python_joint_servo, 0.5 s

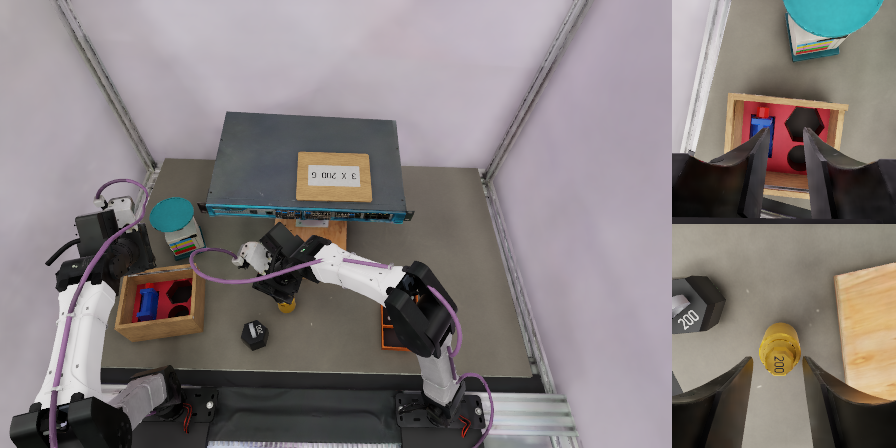R joints 54 113 88 -36 -11 -20, 255 77 94, 10 50 -86, 97 -23 -1, 46. L joints 15 60 57 -41 -1 -1, 276 384 204, 67 19 -72, 28 -96 1, 32. Camera -140 -46 964, 57 -1 -82, 2 -100 3
right.servo_j([0.937, 1.971, 1.535, -0.634, -0.197, -0.358])
right.gripper.move(0.046)
left.servo_j([0.260, 1.053, 0.992, -0.723, -0.009, -0.017])
left.gripper.move(0.032)

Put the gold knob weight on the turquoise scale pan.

right.servo_j([0.943, 1.988, 1.500, -0.594, -0.161, -0.327])
left.servo_j([0.260, 1.053, 0.990, -0.723, -0.010, -0.017])
left.gripper.move(0.031)
